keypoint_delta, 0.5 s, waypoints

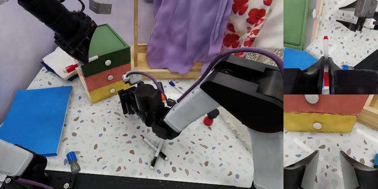R -50 507 437, -49 24 84, 86 -3 51, 45. L -156 297 400, 37 85 37, 68 1 -73, 8. Camera 568, 1 75 66, 100 -2 0

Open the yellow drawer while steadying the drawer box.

R443514529503482506496487500 L506471597456499543458500517
